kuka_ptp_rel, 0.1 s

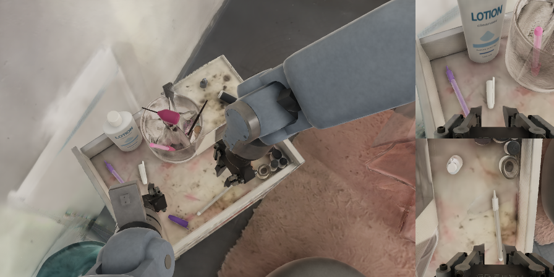R joints -142 -78 60 82 -98 14 22, 456 -46 88, -2 26 -96, -100 7 4, 22. L joints -30 -69 115 -87 -128 -3 -22, 548 93 64, 46 -20 -87, -40 -92 0, 27. Camera 366 63 876, 22 -17 -96, -61 -79 0

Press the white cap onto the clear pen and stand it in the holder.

R: PTP_REL {A1 -1.21, A2 0.31, A3 1.23, A4 -1.26, A5 -1.94, A6 0.34, A7 1.98}
R: GRIP(21.7)
L: GRIP(28.1)
